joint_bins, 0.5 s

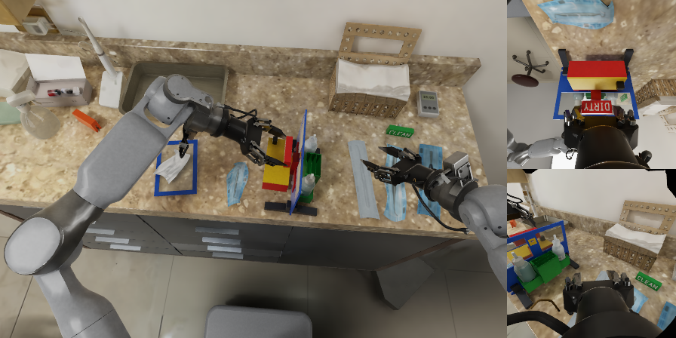R joints -73 -33 40 100 104 -20 -25, 582 -257 108, 66 51 -56, 63 -78 4, 62. L joints -50 -54 66 -68 106 -24 -70, 549 -25 155, -5 -85 -52, 100 -5 0, 72. Camera 176 24 821, 43 3 -90, 8 -100 0

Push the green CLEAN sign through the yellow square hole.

114 132 134 143 172 136 224 219 128 128 128 128 128 128 128 89
